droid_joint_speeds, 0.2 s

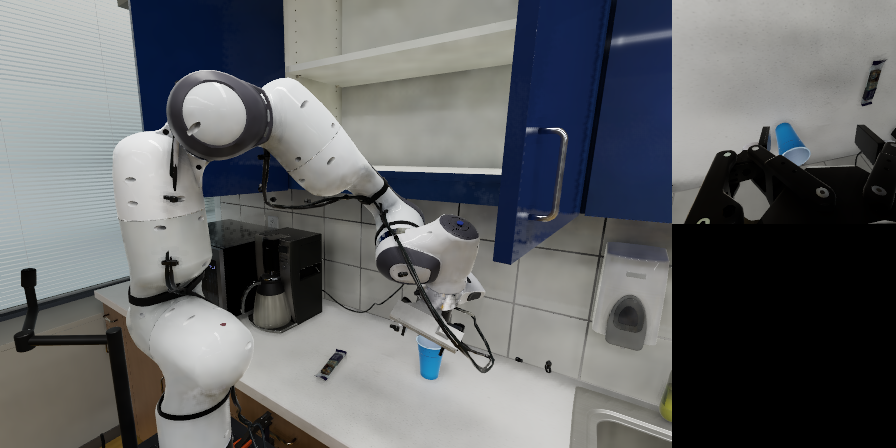R joints -2 -4 -30 -142 35 140 -65, 448 -208 261, 32 28 -91, -11 96 26, 87. Camera -249 -474 696, 79 58 -21, 60 -80 0

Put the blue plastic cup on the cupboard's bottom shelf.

[-0.02, 0.41, 0.01, 0.18, 0.96, -0.09, -1.07, 0.00]
